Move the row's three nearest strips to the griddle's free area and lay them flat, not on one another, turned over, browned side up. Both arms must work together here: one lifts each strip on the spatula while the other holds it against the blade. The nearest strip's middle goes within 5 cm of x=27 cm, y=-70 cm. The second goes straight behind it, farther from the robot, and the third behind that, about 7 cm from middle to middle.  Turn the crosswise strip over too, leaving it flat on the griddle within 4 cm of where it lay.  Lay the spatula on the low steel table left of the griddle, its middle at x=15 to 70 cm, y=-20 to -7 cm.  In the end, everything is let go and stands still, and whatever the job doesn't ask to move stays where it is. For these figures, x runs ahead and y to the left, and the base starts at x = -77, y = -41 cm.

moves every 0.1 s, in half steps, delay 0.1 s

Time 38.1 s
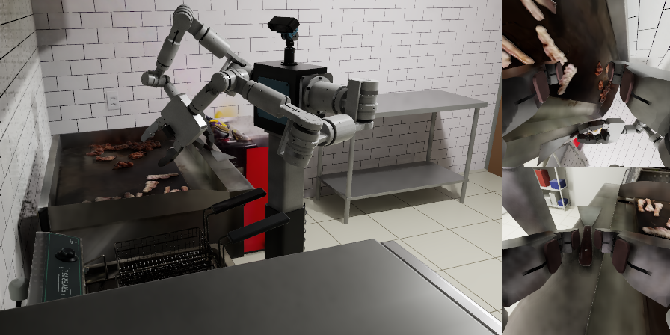C520 R451660761549553431418500442042e424528817 L407641682440567544446426539102e542595597 E500539

R500500500500500500466
R500500500500500500487
hold
R500500500500500500507
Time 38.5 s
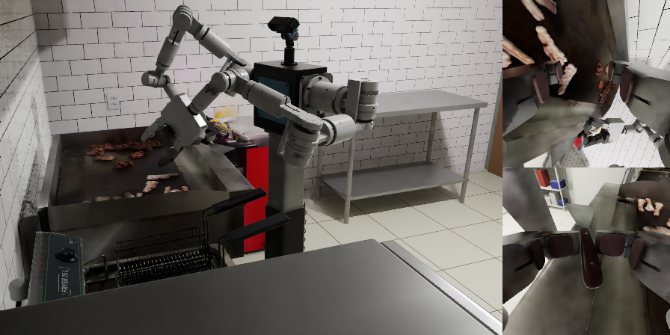C520 R451660761549553431418500442003e424528817 L407641682440567544446426539102e542595597 E500539

hold
hold
hold
R500500500500500500496
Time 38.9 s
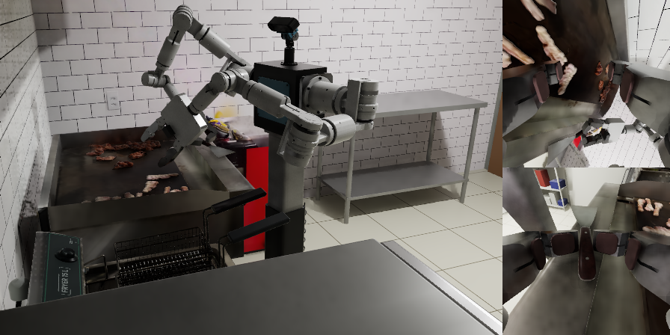C520 R451660761549553431418500442004e424528817 L407641682440567544446426539102e542595597 E500539

hold
hold
hold
hold
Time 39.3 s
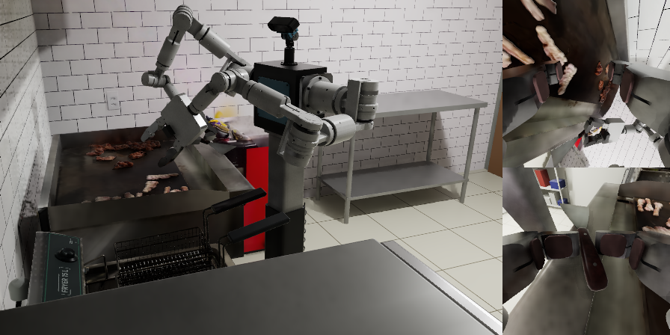C520 R451660761549553431418500442000e424528817 L407641682440567544446426539102e542595597 E500539

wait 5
R492480497502502501500 L501502503500504500478
R483458496503504502500 L501502506500510500478
R449454489505508506500 L501512513500514500507
R419456481508512510500 L500520517500516500500
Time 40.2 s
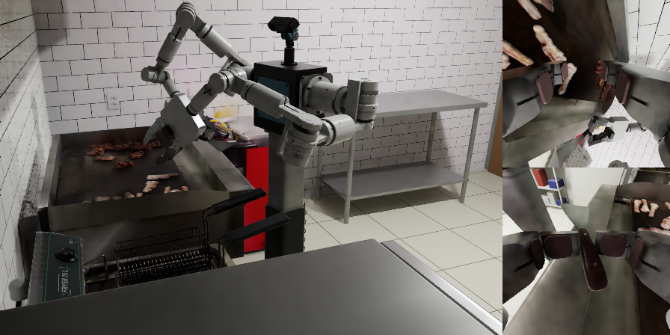C520 R448655761547554430417501445000e429524816 L407641683442567547449425542080e541595598 E500539

R390466473510514514500 L500532524500516500500
R372476468511516515500 L501538527500516500500
R370492464511516515500 L502542528501518498500
R366502462513516516500 L501544530501518498500
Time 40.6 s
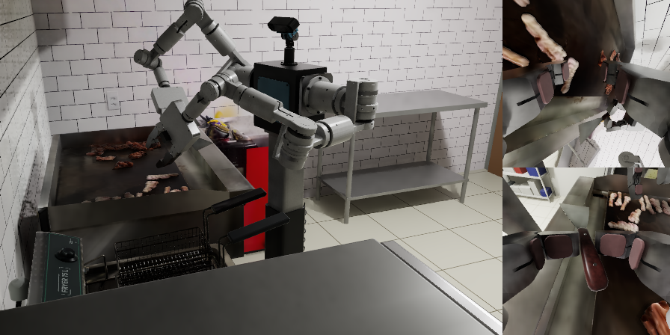C520 R424649754533563430411497455000e438519812 L407648688449567554455425549079e537599601 E500539

R387514466514518515500 L499544526500516500500
R398522469514518515500 L502546526500516500500
R434532476513516513500 L502540518501516498500
R465538483513516513500 L501534513501516498500
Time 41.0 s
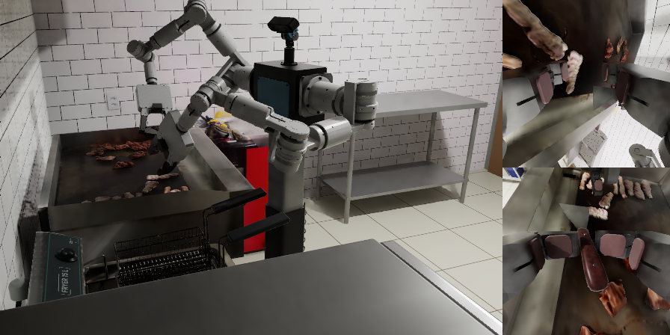C520 R400652747516573434406491467000e442519804 L408657693456567560461426555081e533604606 E500539

R488522492507510507500 L500518510500510500500
R499504497 L499504504500502500505
hold
hold
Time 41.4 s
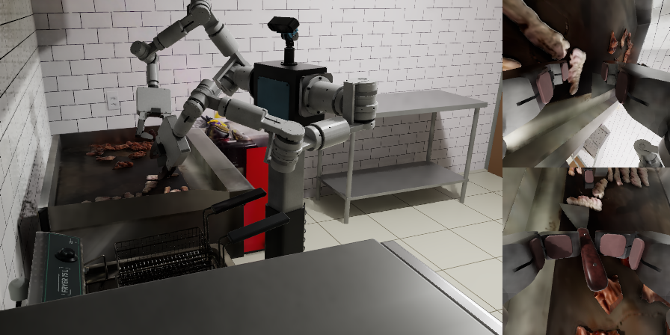C520 R397656746509577436405488471000e446519799 L408660694460567563464426556080e530605610 E500539

hold
hold
hold
hold
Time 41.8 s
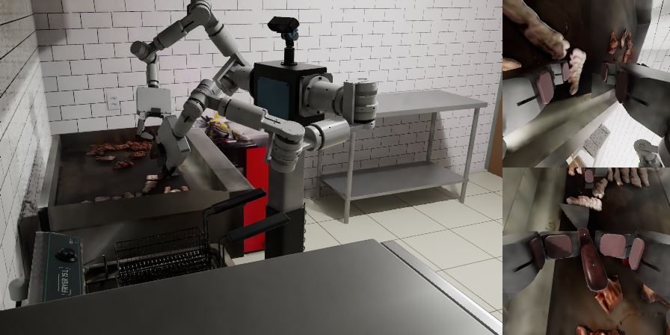C520 R397656746509577436405488472000e446519799 L408660694460567563464426556080e530605610 E500539

hold
hold
hold
hold
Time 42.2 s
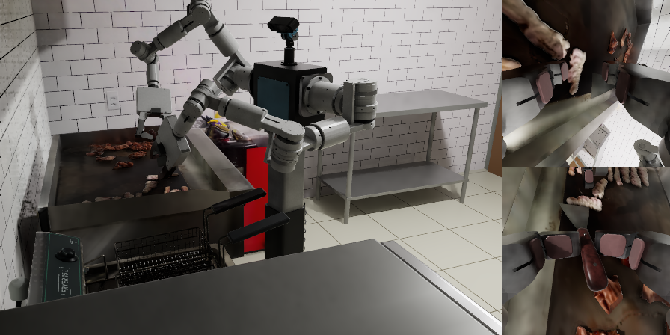C520 R397656746509577436405488472000e446519799 L408660694460567563464426556081e530605610 E500539

hold
hold
hold
hold
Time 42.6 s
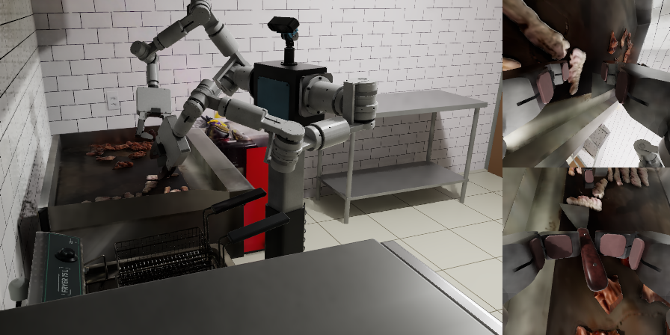C520 R397656746509577436405488472000e446519799 L408660694460567563464426556080e530605610 E500539

hold
hold
hold
hold
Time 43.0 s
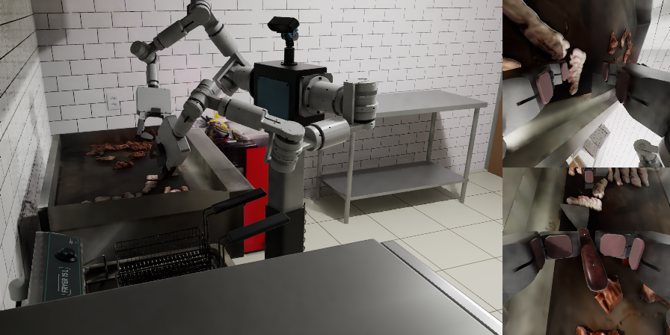C520 R397656746509577436405488472000e446519799 L408660694460567563464426556082e530605610 E500539

hold
hold
hold
hold
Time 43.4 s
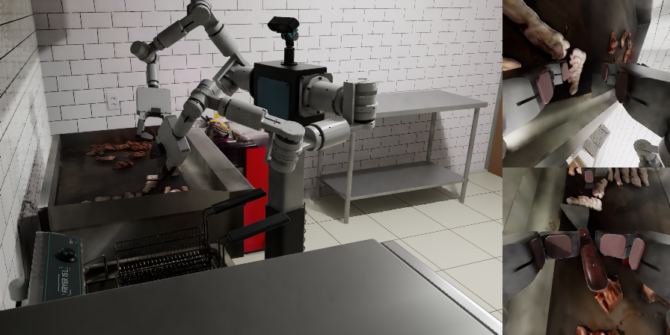C520 R397656746509577436405488472000e446519799 L408660694460567563464426556079e530605610 E500539

hold
hold
hold
hold
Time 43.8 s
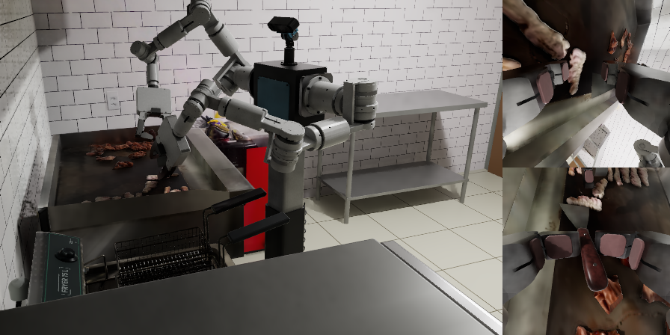C520 R397656746509577436405488472000e446519799 L408660694460567563464426556081e530605610 E500539

hold
hold
hold
hold
